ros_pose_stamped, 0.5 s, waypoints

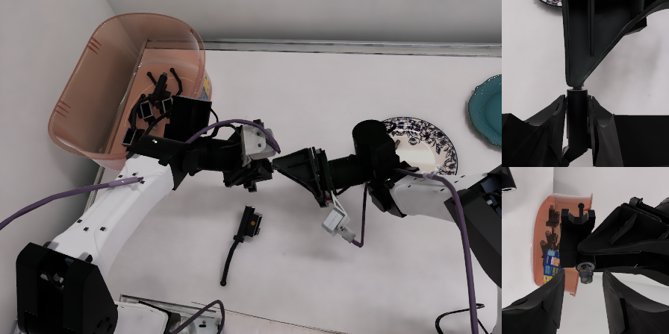R 319 82 162, -19 97 -12, -16 9 98, 38. L 319 115 170, 18 -79 -58, -98 -17 -7, 22. Camera 2 3 876, 40 18 -90, 7 -98 -16
right_pose: {position: {x: 0.3191, y: 0.0824, z: 0.1620}, orientation: {x: 0.124, y: -0.739, z: -0.662, w: 0.020}}
right_gripper: {position: 0.0379}
left_pose: {position: {x: 0.3189, y: 0.1153, z: 0.1703}, orientation: {x: 0.668, y: -0.586, z: 0.369, w: 0.271}}
left_gripper: {position: 0.0219}

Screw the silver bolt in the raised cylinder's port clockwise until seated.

right_pose: {position: {x: 0.3191, y: 0.0824, z: 0.1638}, orientation: {x: 0.124, y: -0.739, z: -0.662, w: 0.019}}
right_gripper: {position: 0.0333}
left_pose: {position: {x: 0.3190, y: 0.1155, z: 0.1704}, orientation: {x: 0.668, y: -0.586, z: 0.369, w: 0.271}}
left_gripper: {position: 0.0000}
